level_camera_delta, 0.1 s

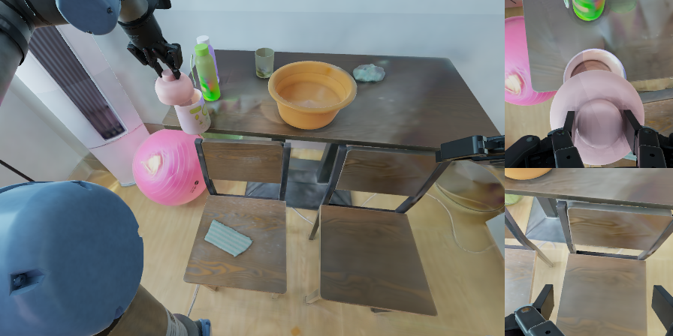R 372 334 255, 2 87 49, 100 0 -5, 87. L -249 339 584, 7 97 25, 97 0 -25, 46. Camera 914, -3 81 59, 100 4 0

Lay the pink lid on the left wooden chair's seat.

L499495499500500500460
